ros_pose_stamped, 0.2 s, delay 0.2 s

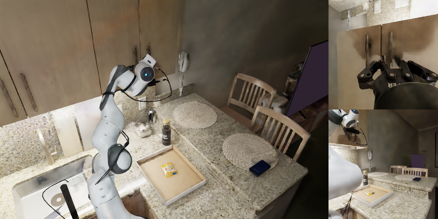R 506 671 727, 34 89 -31, -93 36 0, 44. Camera -152 -501 1354, 48 66 -58, 80 -59 0
pose: {position: {x: 0.5058, y: 0.6713, z: 0.7268}, orientation: {x: -0.458, y: 0.669, z: 0.332, w: 0.483}}
gripper: {position: 0.0437}

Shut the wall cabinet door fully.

pose: {position: {x: 0.4879, y: 0.6271, z: 0.7418}, orientation: {x: -0.456, y: 0.670, z: 0.332, w: 0.482}}
gripper: {position: 0.0547}
